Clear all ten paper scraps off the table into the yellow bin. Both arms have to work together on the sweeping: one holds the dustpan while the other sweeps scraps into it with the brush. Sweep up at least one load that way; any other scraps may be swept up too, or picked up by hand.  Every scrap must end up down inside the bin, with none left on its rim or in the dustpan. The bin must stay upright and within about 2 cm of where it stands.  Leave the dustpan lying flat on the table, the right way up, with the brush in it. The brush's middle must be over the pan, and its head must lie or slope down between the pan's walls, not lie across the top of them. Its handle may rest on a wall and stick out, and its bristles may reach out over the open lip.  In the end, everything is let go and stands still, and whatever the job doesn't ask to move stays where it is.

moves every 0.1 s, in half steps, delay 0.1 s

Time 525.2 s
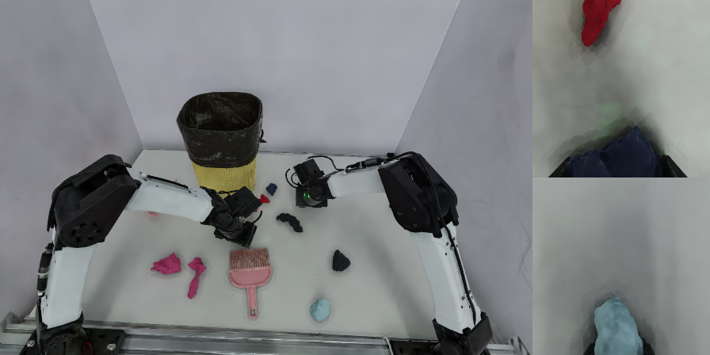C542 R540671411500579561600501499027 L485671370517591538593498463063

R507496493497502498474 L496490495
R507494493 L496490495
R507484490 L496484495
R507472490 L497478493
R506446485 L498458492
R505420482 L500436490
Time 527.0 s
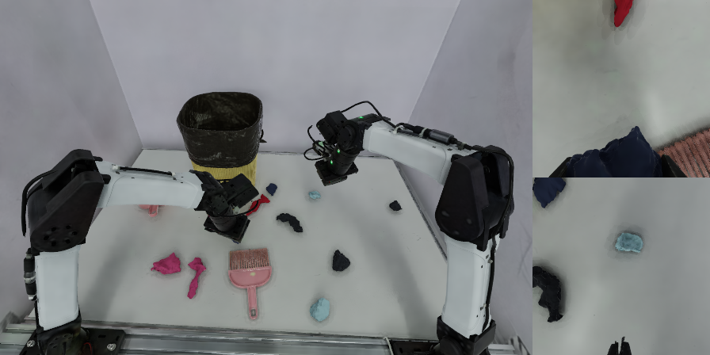C542 R549641394498595532593490535000 L479659365509595531593503463062

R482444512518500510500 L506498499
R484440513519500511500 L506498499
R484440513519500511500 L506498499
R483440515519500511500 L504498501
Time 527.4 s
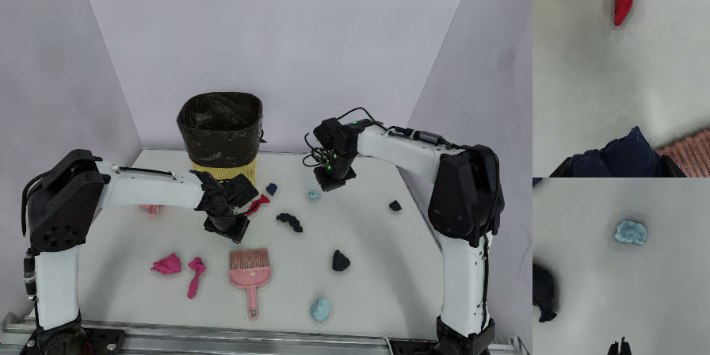C542 R549641394498595532593490535000 L479659365509595531593503463062

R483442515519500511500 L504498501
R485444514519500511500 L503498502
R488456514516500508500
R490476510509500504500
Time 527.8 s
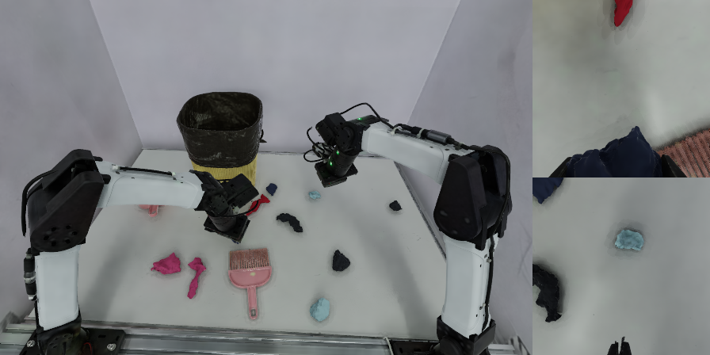C542 R548634395494592539594491534000 L479659365509594532593503463062

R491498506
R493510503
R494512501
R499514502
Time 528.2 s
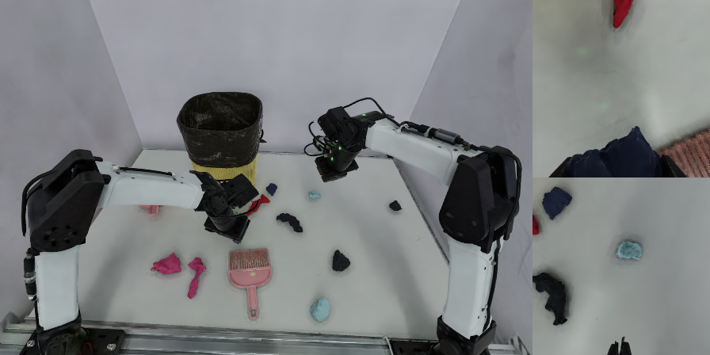C542 R547632396493591541594492534000 L479659365510594532593503463062

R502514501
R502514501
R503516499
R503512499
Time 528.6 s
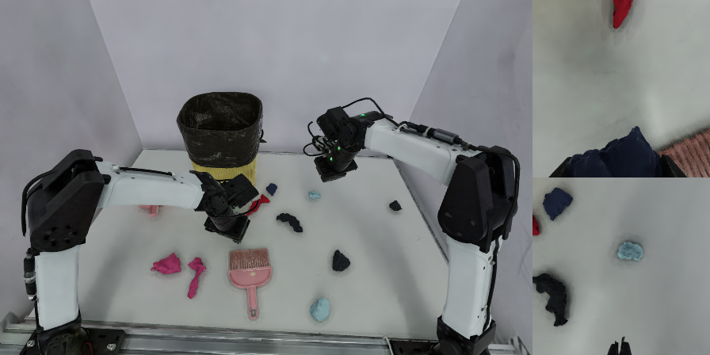C542 R547633396494591541594492534000 L479659365510594532593503463062

R501506498
hold
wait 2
R500514517501512506540 L504476505502502497490
R498530535503524509540 L507452507506504492490
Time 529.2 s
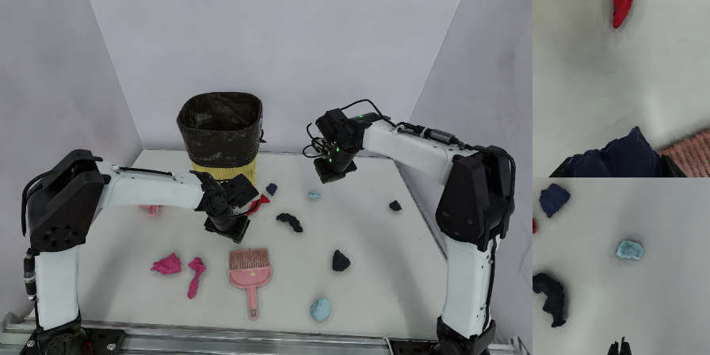C542 R547633396494591540594491533009 L479659365510594532593503463062

R496552563507540514540 L514406512511506483490
R498568585511554520540 L519368515516510477490
R498564588513554521539 L513334516519514472490
R506552584514554522523 L510314521521516469490
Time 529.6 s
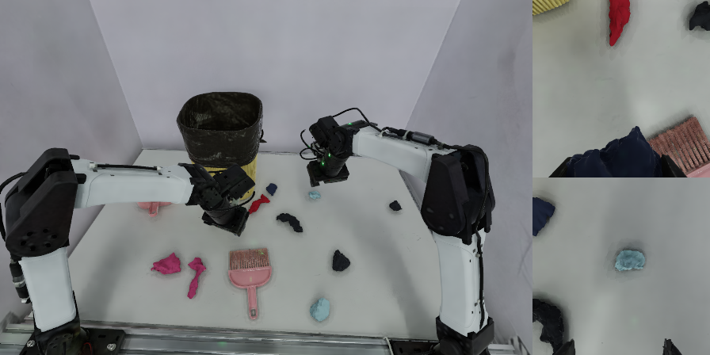C542 R545645404497591541599496516078 L481644366520590538592496460062

R511522563513540516500 L493308524521516469490
R514498543513526513500 L479312527520516467490
R514484529510516510500 L462326537517516468490
R513484521508510506500 L452338545517516468490
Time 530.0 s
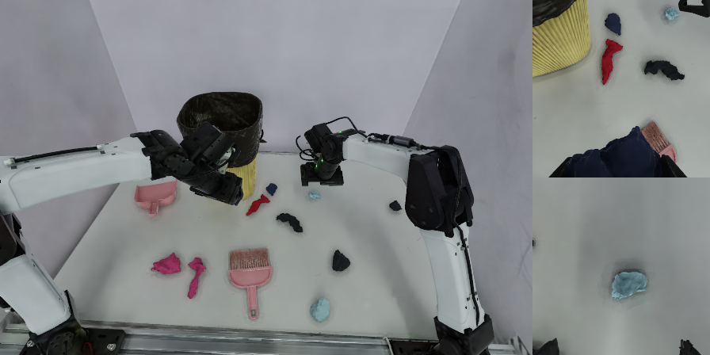C542 R545649410498590544600501501081 L479615370539579547587484454062

R515486517507508504500 L447346563520516467490
R514486515506506502500 L447352575524516465490
R513488513506504502500 L453350584532516466490
R509488508 L456346589541516468490
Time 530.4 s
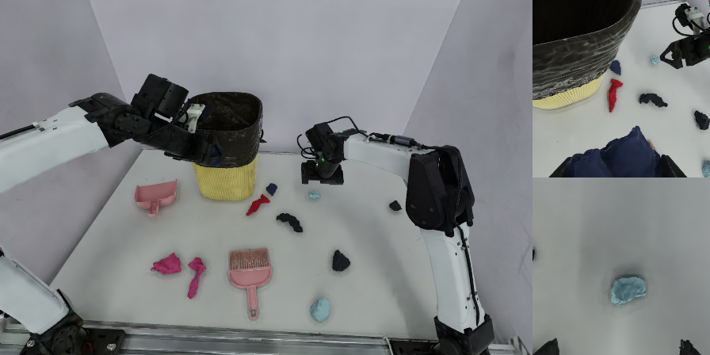C542 R546649411499589546600502498081 L467593382551567554584475452062

R502490504 L467334591553518468490
R500492500 L474322598562518472490
R499492497 L480336615568518478490
R499494497 L489358630568518486490
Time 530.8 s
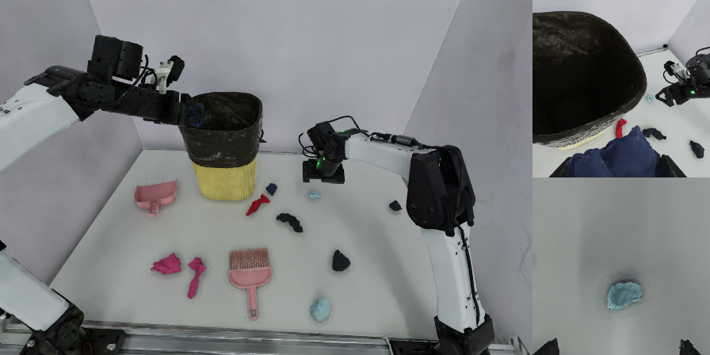C542 R547648412499588547600503498081 L459570395560544566579476444062

R499494497 L499420651558520496490
R499494497 L504462665549520502490
R499494497 L509514668539520507490
R499494497 L511546662532518507490
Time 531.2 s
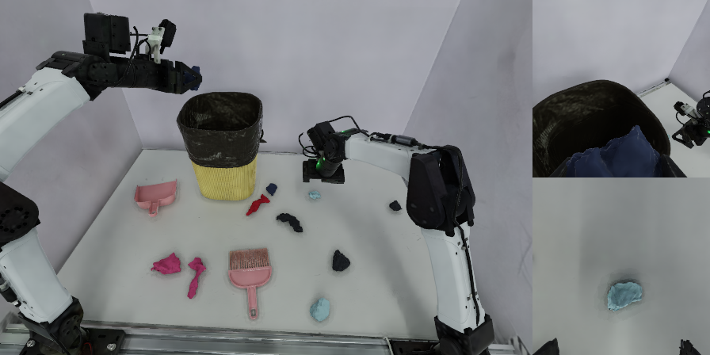C542 R547648412499588547600503498081 L457564419564530571576488436062

R499496497 L510568642524518507490
R499496497 L509574625520516506490
L504558597518514505490
R499504497 L502540576518512502490
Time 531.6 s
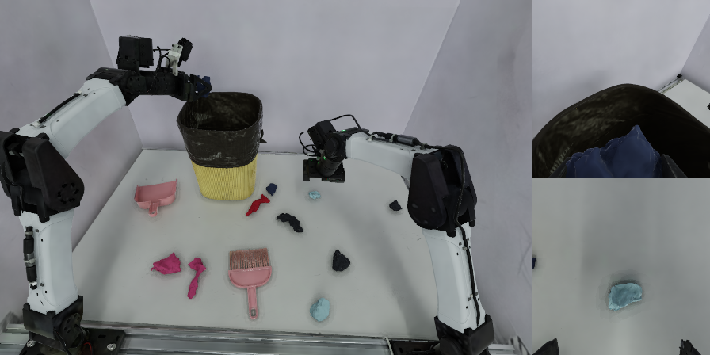C542 R547647412498588548600503498081 L458580438567531568573493432062

R501506496 L502510547518510502490
R501506496 L503488528517508500490
R501506496 L500476517517506500490
R499506497 L500478514516506498490
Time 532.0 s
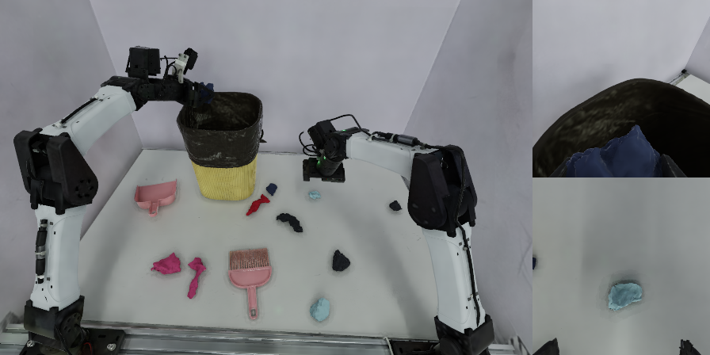C542 R547647412498588548600503498081 L458584442568531567571495430062

R499504497 L500480514513504499490
L500482514511504498490
L498488513508502498490
L497500512
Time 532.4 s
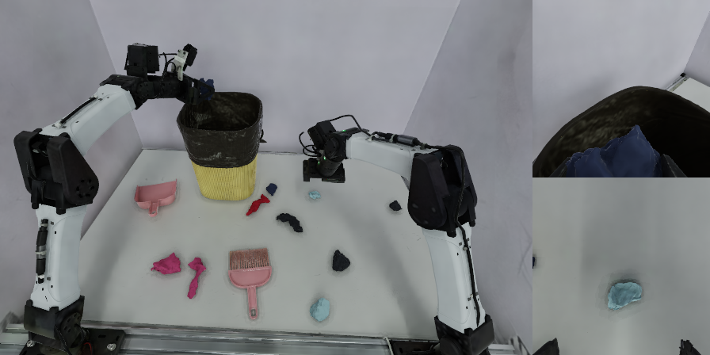C542 R547647412498588547600503498081 L458580443569526567570498428062

L497510508
L499508504
hold
L501496498
